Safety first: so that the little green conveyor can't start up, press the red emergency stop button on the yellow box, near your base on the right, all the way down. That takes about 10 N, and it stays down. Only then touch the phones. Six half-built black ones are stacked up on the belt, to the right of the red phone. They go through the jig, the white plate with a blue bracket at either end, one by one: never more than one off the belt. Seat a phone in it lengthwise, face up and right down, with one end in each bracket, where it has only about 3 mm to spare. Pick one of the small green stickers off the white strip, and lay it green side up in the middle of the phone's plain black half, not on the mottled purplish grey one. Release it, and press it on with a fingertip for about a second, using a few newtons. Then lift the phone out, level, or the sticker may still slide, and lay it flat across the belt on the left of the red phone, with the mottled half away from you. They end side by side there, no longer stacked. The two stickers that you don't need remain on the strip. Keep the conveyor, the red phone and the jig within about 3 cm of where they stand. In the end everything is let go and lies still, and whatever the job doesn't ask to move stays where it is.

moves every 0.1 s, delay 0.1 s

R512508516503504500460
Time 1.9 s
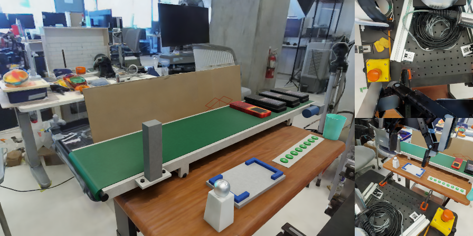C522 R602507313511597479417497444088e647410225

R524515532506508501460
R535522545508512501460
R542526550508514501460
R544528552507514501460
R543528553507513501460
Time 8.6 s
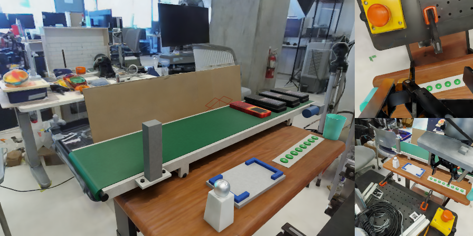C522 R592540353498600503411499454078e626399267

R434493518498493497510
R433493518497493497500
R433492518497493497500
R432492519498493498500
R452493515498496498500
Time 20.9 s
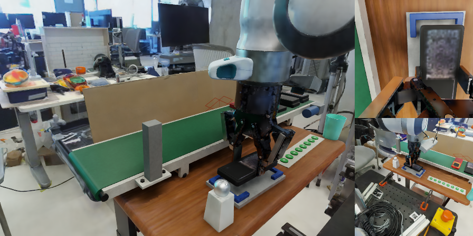C522 R538568345500600498559498419053e595415298

R502505504
R502502505
R502501505
R502500505
R502500505
R502500505
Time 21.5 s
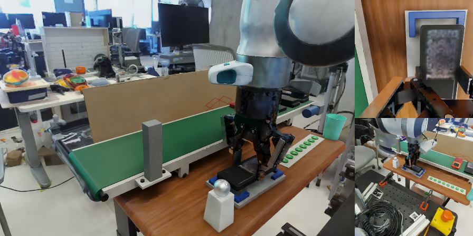C522 R538569345500600498559499420053e595415299

R502500504
R502500502
R501500501
R500500499
hold
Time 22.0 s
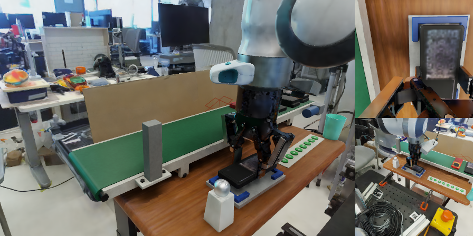C522 R539569346500600499560500420053e595416299

hold
R500503499
R500506500
R500508500
R500507500
R500505501
R499502501
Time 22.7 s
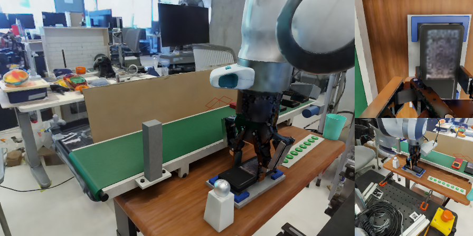C522 R539571346500600499560500420053e594416300

R499500502
R498499502
R498499502
R498499501
R499500501
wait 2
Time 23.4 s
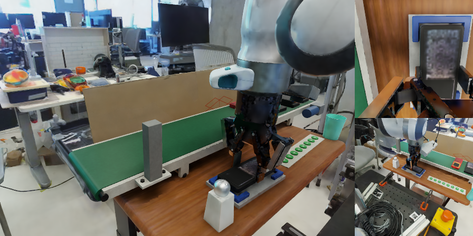C522 R539571346499600499560500420053e594417300

hold
R500502500
R500503500
R500504500
R500504500
R499504500
R499504500
R499503500
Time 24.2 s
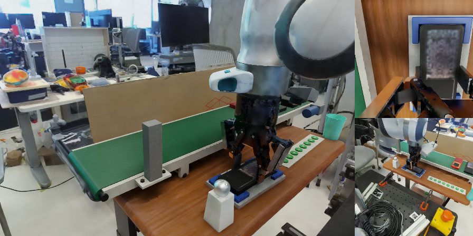C522 R539573346500600499560499420053e593417301

hold
hold
hold
R499500500501501500518
R499500500500500500518
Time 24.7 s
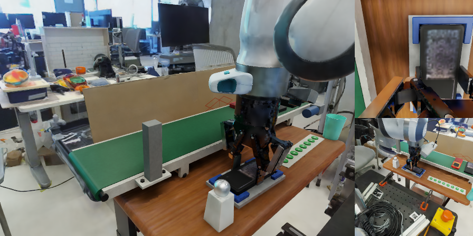C522 R539573346500600499560500420053e593418301

R500500499500500500518
R500500499500500500509
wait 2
R501488499
R502478498
R505472500500516500500
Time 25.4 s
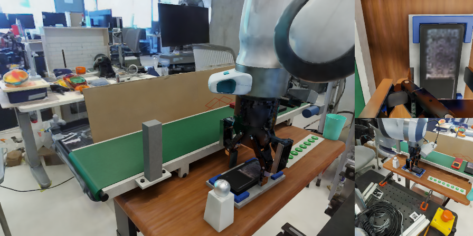C522 R538573347500600500560500420071e593417301

R508469501500532500500
R515474501499544500463
R522481501498550499463
R526488501498552499467
R527492501497553499477
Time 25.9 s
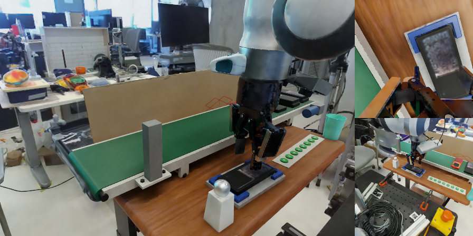C522 R541566351499600502514502401048e594415297

R526493501497554499487
R524493502498554500500
R524493502498554500500
R523492501498554500500
R523492501498554501500
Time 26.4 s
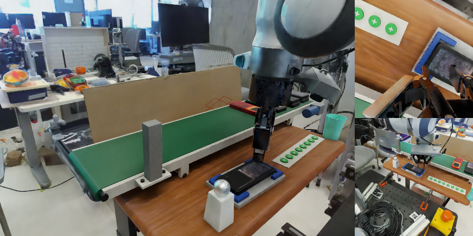C522 R548567356500600502447502415035e594414296

R522492501498555501500
R522493500498555501500
R522493500498555501500
R522494500497554501500
R521494500497554501500
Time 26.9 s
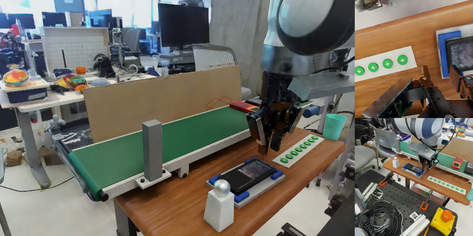C522 R555566362500600503405501469035e593414295

R521495500497554501500
R521496499497554501500
R520497499497555501500
R520499499496555502500
R518507498496555502500
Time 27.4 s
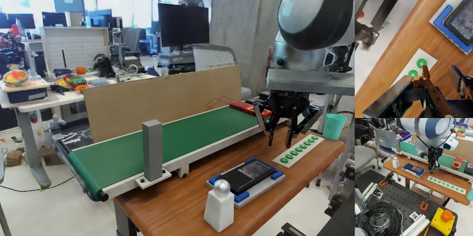C522 R562564367501600504407499537035e592414294

R517516498496554501500
R511523495496538501500
R506527494497522500500
R501524496498511500500
R498521497498506501500
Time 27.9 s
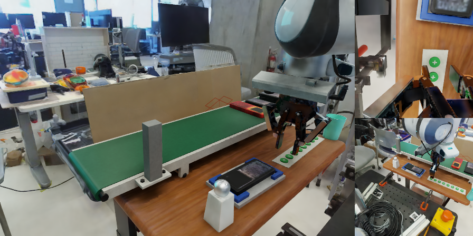C522 R567570367502600502432500573035e589416296

R496517497498503501500
R495513497498502502500
R496509497498502502500
R497506497498502502500
R498504497498502502500
